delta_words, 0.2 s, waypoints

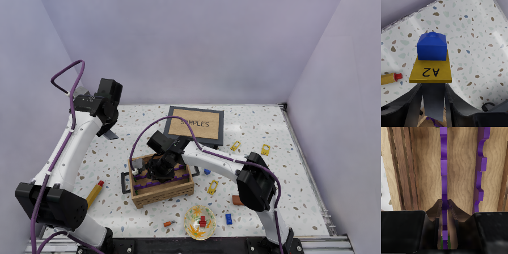R -106 776 343, -50 86 -13, -25 0 97, 8. L -318 594 467, -58 68 44, 54 -7 84, 28. Camera 871, 2 78 62, 100 -2 0

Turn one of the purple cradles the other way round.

R down 17 tipnear 1 tipright 2 close 8 L close 28
